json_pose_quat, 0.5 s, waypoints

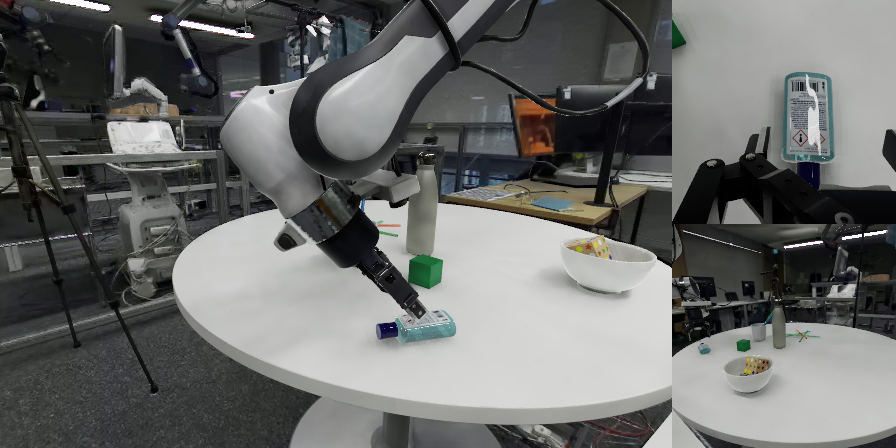R 417 284 63, -21 -62 -76, -96 29 3, 85. Camera 80 622 305, 81 -52 -26, -54 -84 1
{"arm": {"position": [0.417, 0.284, 0.063], "rotation": [0.287, 0.563, -0.750, 0.195], "gripper": 0.085}}

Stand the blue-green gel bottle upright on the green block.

{"arm": {"position": [0.419, 0.276, 0.042], "rotation": [0.279, 0.552, -0.759, 0.201]}}
